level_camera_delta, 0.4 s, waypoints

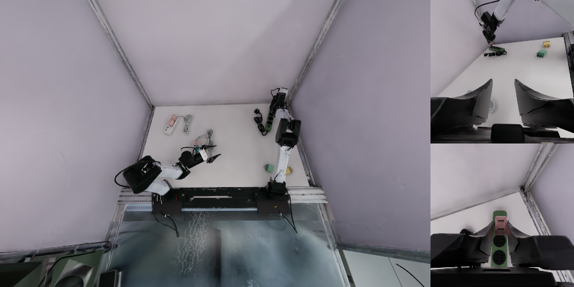R 430 867 836, 29 46 84, 94 1 -34, 26. L -19 788 414, 89 -6 44, 44 30 -85, 48. Camera 958, -3 86 50, 100 4 0

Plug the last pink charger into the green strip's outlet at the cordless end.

R502506499499501500485 L500501500501500500501
